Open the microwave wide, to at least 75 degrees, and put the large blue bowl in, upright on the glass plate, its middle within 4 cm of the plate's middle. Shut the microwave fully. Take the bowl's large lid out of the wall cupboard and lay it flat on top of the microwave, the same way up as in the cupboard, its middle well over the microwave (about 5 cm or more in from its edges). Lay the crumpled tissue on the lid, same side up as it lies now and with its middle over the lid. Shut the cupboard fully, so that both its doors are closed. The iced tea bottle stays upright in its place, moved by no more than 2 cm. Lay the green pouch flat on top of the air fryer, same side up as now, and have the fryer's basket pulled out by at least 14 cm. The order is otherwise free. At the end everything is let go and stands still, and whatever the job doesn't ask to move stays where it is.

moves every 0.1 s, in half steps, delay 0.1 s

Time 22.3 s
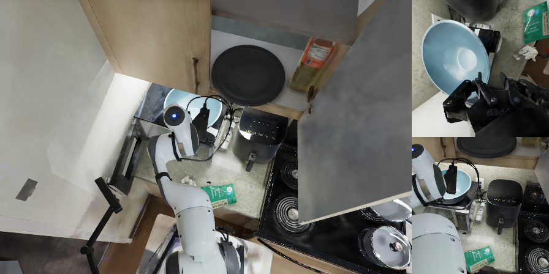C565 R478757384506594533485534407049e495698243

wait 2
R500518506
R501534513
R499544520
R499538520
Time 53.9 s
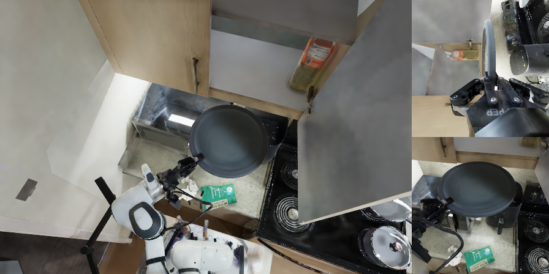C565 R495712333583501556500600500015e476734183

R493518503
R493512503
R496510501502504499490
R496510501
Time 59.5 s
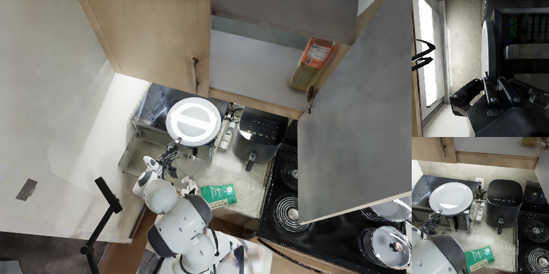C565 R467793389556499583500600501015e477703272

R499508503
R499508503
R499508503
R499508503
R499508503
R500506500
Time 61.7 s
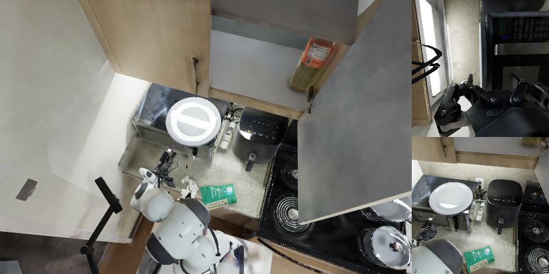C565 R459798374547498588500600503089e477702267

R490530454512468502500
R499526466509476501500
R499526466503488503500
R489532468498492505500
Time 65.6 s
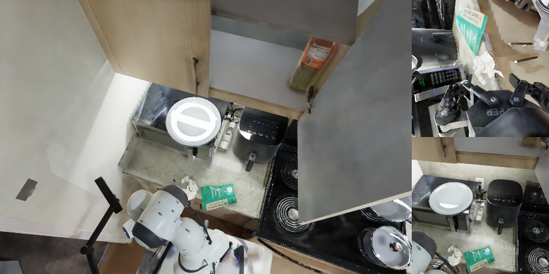C565 R461857324567550555462587468089e460712282

R514520529
R507514517
R504508511
R507508508
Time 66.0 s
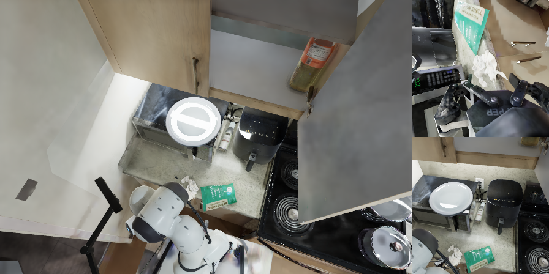C565 R463859328567550555462587467089e460714285

R511512511
R511512511
R508510510
R508510510
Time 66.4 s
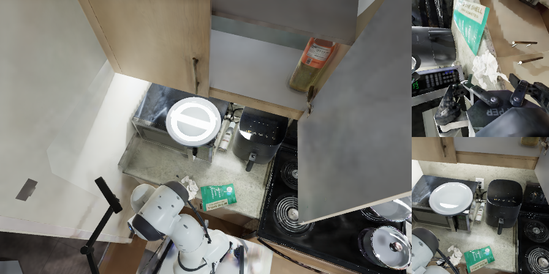C565 R466861330567550555462587467089e460715286

R507508508
R503506507
R500502504
hold
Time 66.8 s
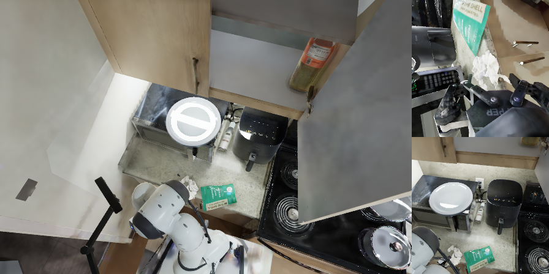C565 R467862331567550555462587468089e460715287

hold
hold
R500502500501500502460
R500502500501500502460
R500502500500500500460
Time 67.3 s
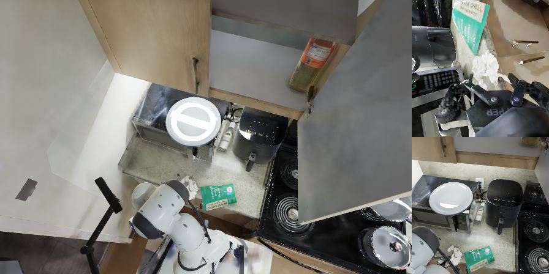C565 R467862331566550555461586468075e460715287

R500500500500500500460
R500500500500500500460
R498500501500500500460
R498500501500500500460
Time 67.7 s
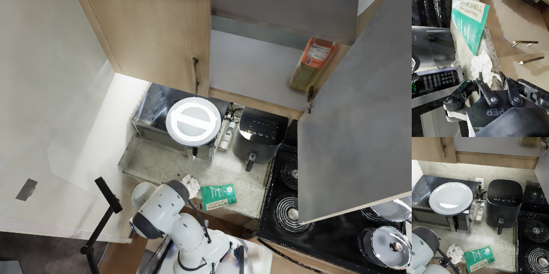C565 R467862331566550555462586468035e460715287

R500500500500500500466
R500500500500500500476
R502500499500500500486
R499506496498500501491
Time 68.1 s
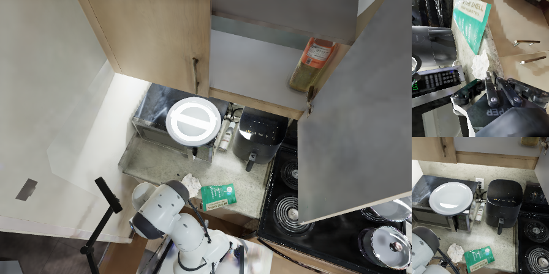C565 R467861332567549556463587469009e460715287

R499508496497500503491
R499508496497500503491
R499508496
R498508494
R498508494
R498508494
R498480494
R498452494
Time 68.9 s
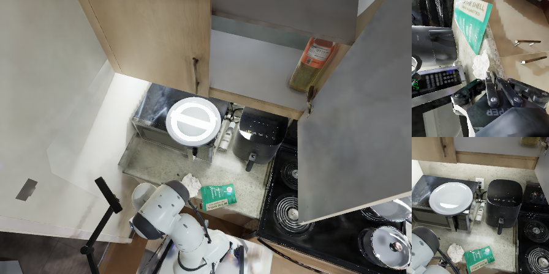C565 R467860332567549556463587468008e462713284

R498428494499502503493
R500424496
R503428497
R501428497
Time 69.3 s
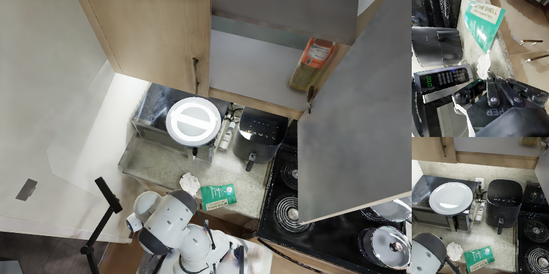C565 R466846331566550556461587469004e469706273

R503456497
R500486496
R503508497
R500504500
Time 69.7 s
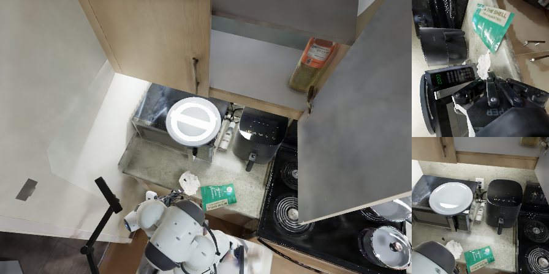C565 R467840331567550555461587468004e474702266

hold
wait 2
R523474510498506501496
R544448519497514503496
R566420525493520505496
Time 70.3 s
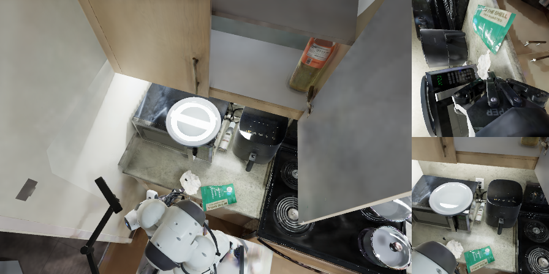C565 R471835333569550552459586470004e478701261

R567416523494520507496
R563410522495516504496
R554406522495512504496
R541398516499504503496
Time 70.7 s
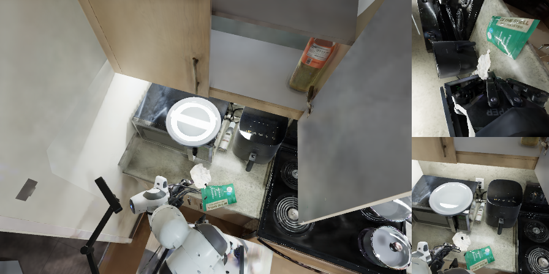C565 R484816339573554542453584473004e491699243

R531392513501498502496
R518390508503490501496
R510388504503486501496
R504388505504484500496
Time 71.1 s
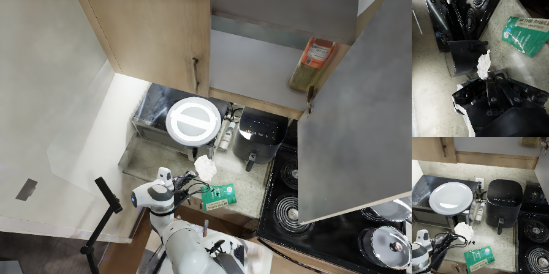C565 R488793342570553548454585473004e503703224

R507388506506484500496
R495396526509482494496
R487398542510480492496
R475434555510484487496
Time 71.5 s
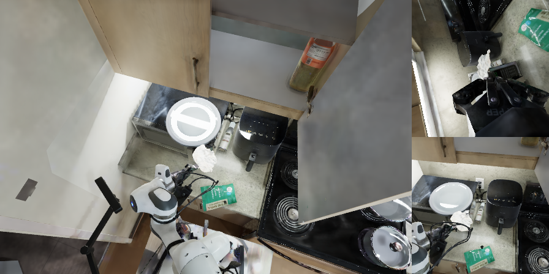C565 R488770347565547560461588473004e511709213

R471460561510488487497
R465480563510488487496
R477484544508492493497
R478488541508494493496
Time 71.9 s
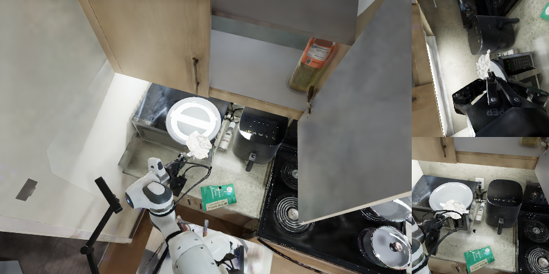C565 R482763358563538568470592476004e506705220

R471500550510494487496
R459504570511492485497
R473504552507496491497
R475500545508496493497
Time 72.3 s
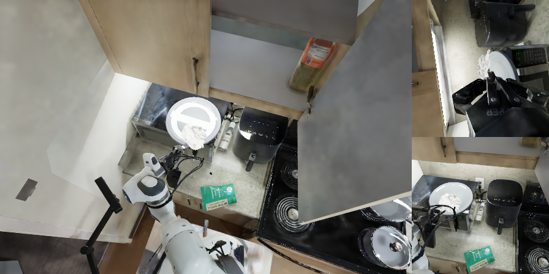C565 R476763369563528573479596481004e499701230

R470500549511494489497
R460510568512492487497
R472510550507496491496
R481520540501494497497
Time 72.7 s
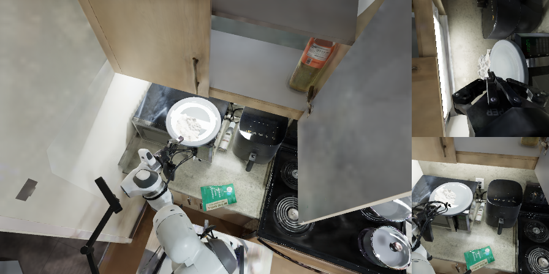C565 R470764379561519577487598486004e493699240

R484538536496490500497
R483558550496486500497
R491536536498492501497
R494532517495494504497
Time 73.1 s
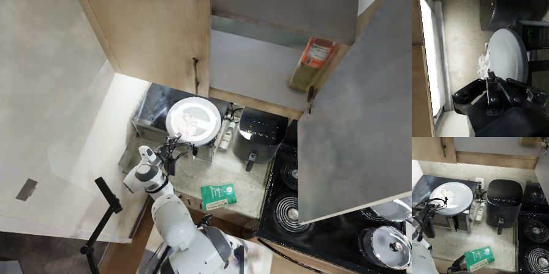C565 R468773387556520580489598483004e490698248

R498534507491494506497
R502548510490494506497
R503536512493496505497
R497522508
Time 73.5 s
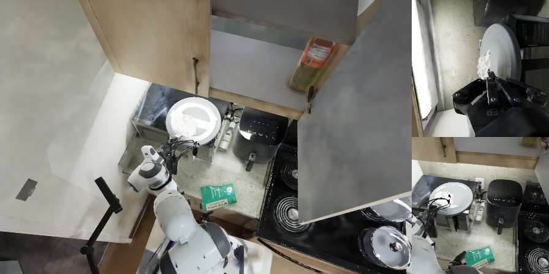C565 R468780388552527581486596477004e489698251

R497518503
R499520503
R499520503
R500516500498498501497
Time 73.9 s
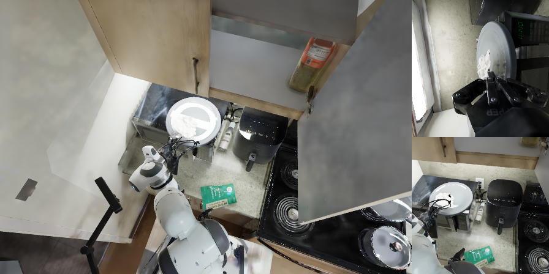C565 R468783389552527581486596477004e489698253

R498516501
R500516500
R501514502
R498510501
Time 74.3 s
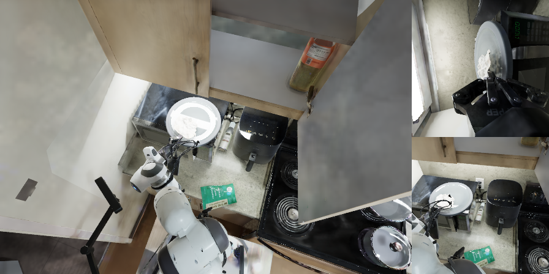C565 R468786389551528581486596476004e488698254

R498504501
hold
hold
R498502501500500500519
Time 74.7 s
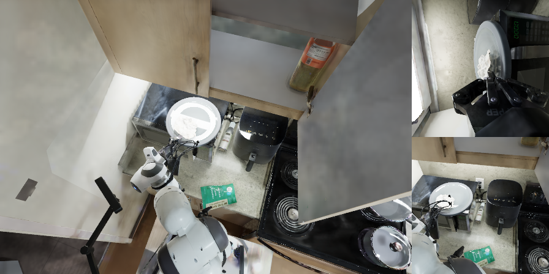C565 R468786389551528581486596476004e488698255

R497502499500500500519
R499500498500500500518
R499500498500500500513
R487494479
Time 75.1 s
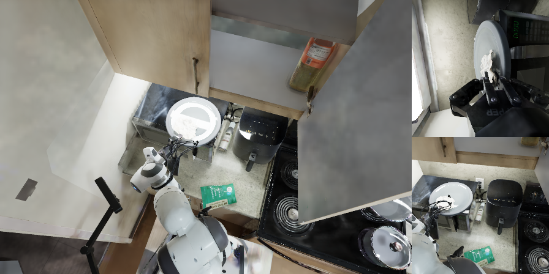C565 R467786389551528581486596476023e488698254

R476490460
R473484442
R483486446
R494492464500502500500
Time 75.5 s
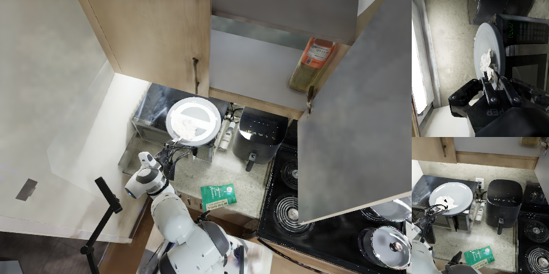C565 R462784380551528582486596476022e489698249

R507494476500504500500
R518496480500506500500
R520496479
R516496481498504501500
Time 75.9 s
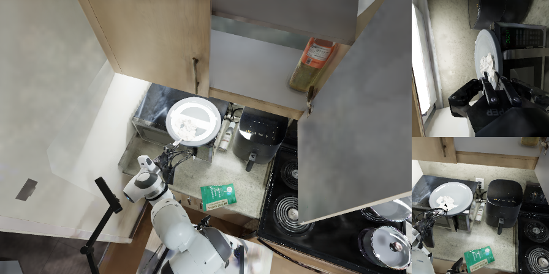C565 R464782376553527580485596478022e491698245

R513498484
R511496489
R512498487500502500500
R512498487
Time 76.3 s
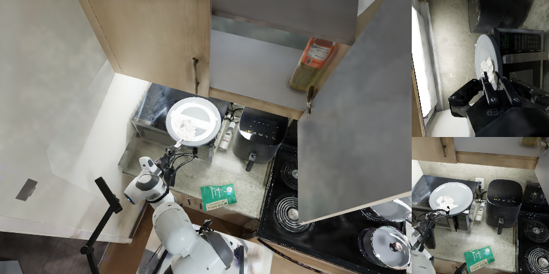C565 R467782374554528579484596478022e492698242

R509498490
R504500494
R503500497
hold
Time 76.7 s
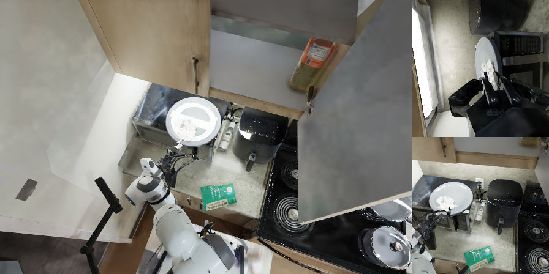C565 R468781373555527579484596478022e493698241

hold
R518524486493508505540
R536548477488514509540
R528538483492512507540
R525536486492510507540
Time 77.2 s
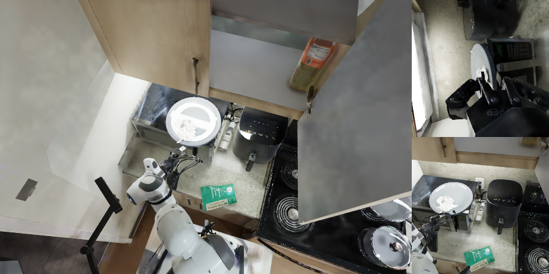C565 R473788369559534574478594474044e493698241

R531544481491514510540
R542558475487516511534
R537556474489516511525
R536556471491516510516
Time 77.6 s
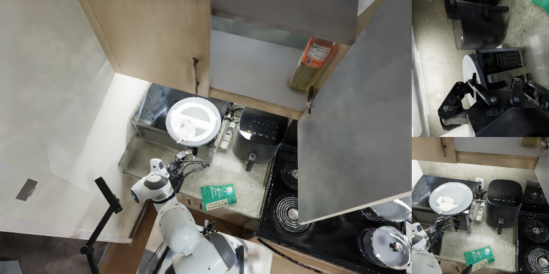C565 R480798365563543564469590470082e493698243

R533554470491516510506
R529556465492514507500
R526554462494514507500
R525554460495516504500
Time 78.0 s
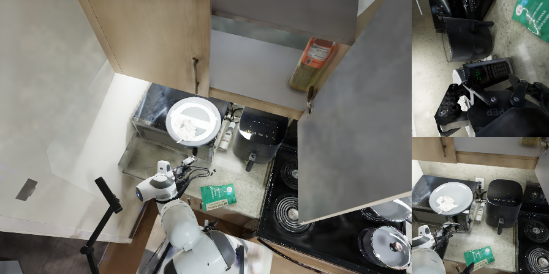C565 R486809357567550555460587469089e493698246

R522552457497516503500
R519550456497514503500
R518552452498514501500
R516550453498514501500
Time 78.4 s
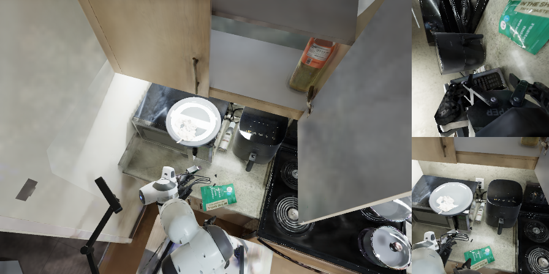C565 R491820348571553546455585472089e490698250

R511550452500514500500
R511550451500514500500
R510548449499512498500
R508550450501512497500
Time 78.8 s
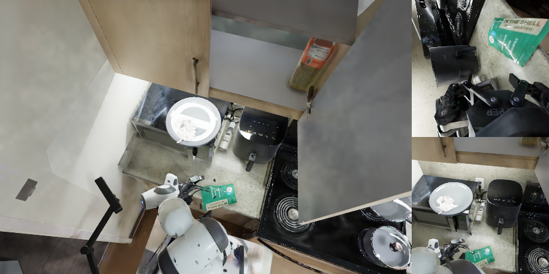C565 R494830338575553538453585475089e487699256

R508548450501514497500
R509548447501514497500
R506548450502512499500
R508548450502512499500
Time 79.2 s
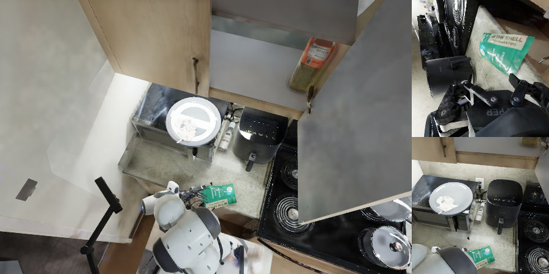C565 R496840327579552532452585481089e482700264

R509550447501512497500
R507546452499512498500
R505540457501510497500
R502528471502508499500
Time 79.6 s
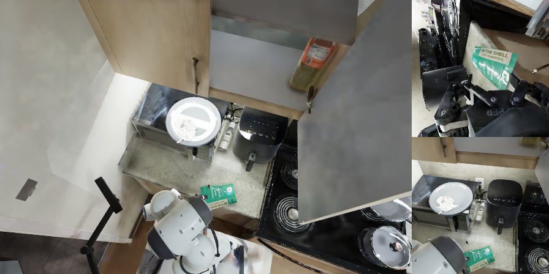C565 R498849317582551525451586485089e477703272

R502522478500506500500
R503520480500506500500
R501520480
R500518485500504500500
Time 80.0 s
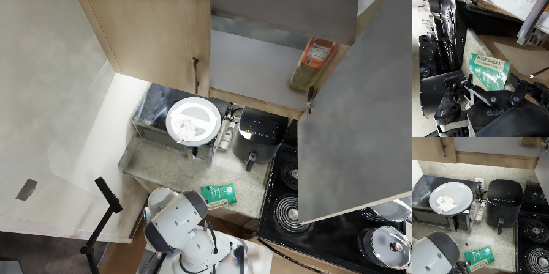C565 R499853312583551522451586487089e474705276

R499512487
R501510491500504500500
R500512489
R502514488500504500500
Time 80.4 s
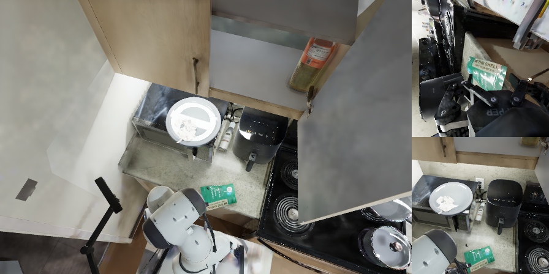C565 R499855310584551520451586488089e472707279

R500512489
R499506496
hold
hold
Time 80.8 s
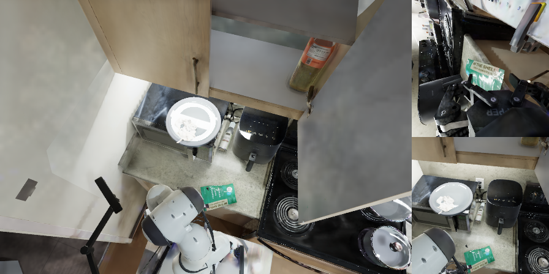C565 R499856309584551519451586488089e471708281

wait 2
R513510501
R524516506
R531520507
R517512506
R510508504
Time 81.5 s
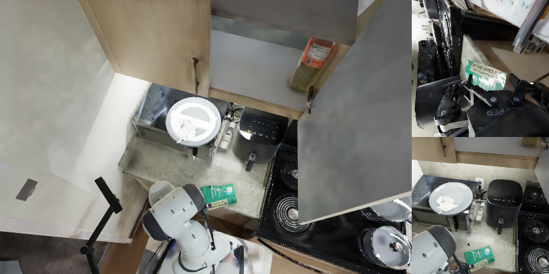C565 R504859310584551519451586488089e471709284

R510508504
R515510505
R515510505
R513508506
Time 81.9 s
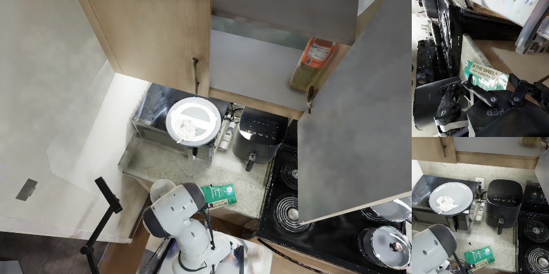C565 R506861310584550519451586488089e471710286

R514510503
R512508504
R505506502
hold
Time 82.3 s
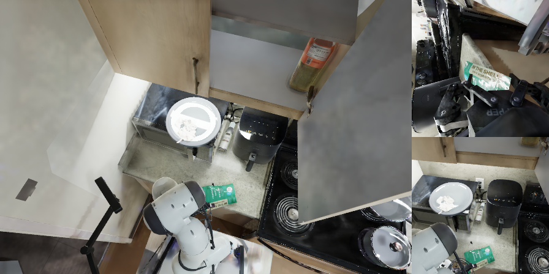C565 R508862311584550519451586488089e472711288

hold
hold
hold
R501500502500500500460
R501500502500500500460
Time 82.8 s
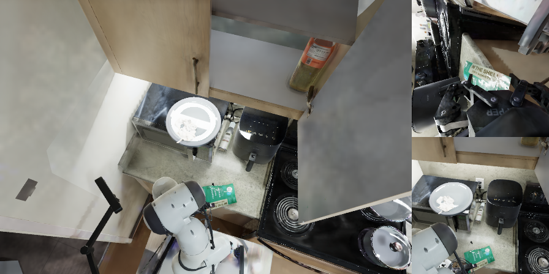C565 R507862311584551519451586488085e472711288

R501500502500500500460
R502500499500500500460
R502500499500500500460
R502500499500500500460
